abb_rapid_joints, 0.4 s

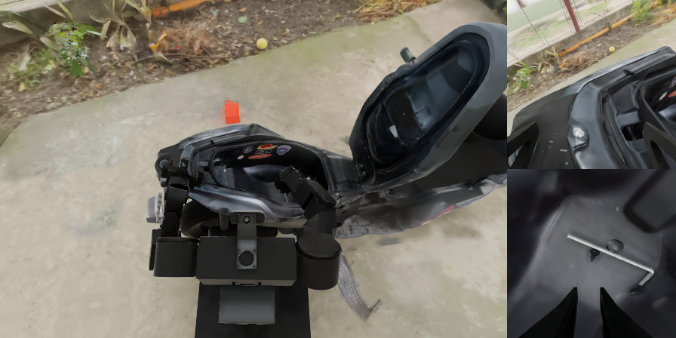R joints -43 11 63 -40 -111 -54 34, 475 -134 590, -1 20 -98, -71 -69 -14, 21. L joints 11 -21 2 140 12 -3 -81, 376 250 1046, 93 2 -36, -9 -95 -29, 99. Camera -168 -41 2066, 46 3 -89, 3 -100 -2
T_ROB_R: MoveAbsJ [-43.4,11.2,63.1,-40.1,-111.1,-53.5,33.7], vmax, fine, tool0;
T_ROB_R: g_MoveTo 21.3;
T_ROB_L: MoveAbsJ [10.7,-20.9,2.2,140.4,12.2,-2.9,-80.9], vmax, fine, tool0;
T_ROB_L: g_MoveTo 99.1;

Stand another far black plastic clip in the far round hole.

T_ROB_R: MoveAbsJ [-43.7,8.9,62.1,-32.7,-111.3,-50.0,33.4], vmax, fine, tool0;
T_ROB_R: g_MoveTo 22.0;
